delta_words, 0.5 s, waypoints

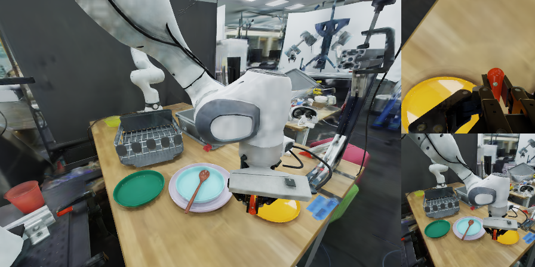R 121 371 304, 1 100 2, -97 1 23, 18. Camera 447, -2 43 90, 100 5 0

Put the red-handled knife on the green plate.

R left 234 up 9 away 39 tipnear 4 ccw 29 close 18
